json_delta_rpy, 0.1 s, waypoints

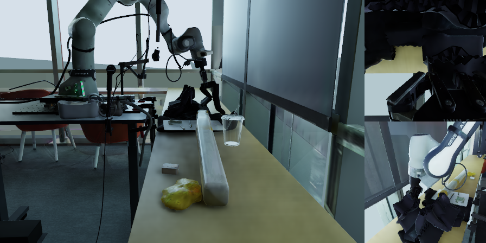R 654 253 189, 25 1 -97, -3 100 0, 30. Camera 512 -1566 365, 0 98 -22, 100 0 0

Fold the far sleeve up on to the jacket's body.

{"arm": {"position": {"x": 1.1, "y": -1.6, "z": 5.1}, "rotation": {"roll": 0.2, "pitch": -0.6, "yaw": -0.7}, "grip": 0.00}}
